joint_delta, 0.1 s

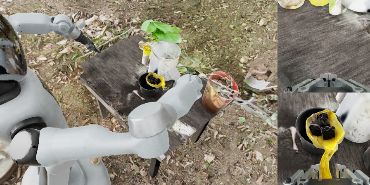R joints -125 -56 71 73 71 -1 -45, 621 -115 183, 21 55 -81, 98 -10 18, 28. L joints 94 0 -52 -106 -85 41 4, 487 396 134, 53 -22 -82, -33 -94 4, 0. Camera 118 -563 1048, 34 48 -81, 82 -58 0

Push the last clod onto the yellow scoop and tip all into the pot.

R499499501497500501499472 L498500499499501501500500
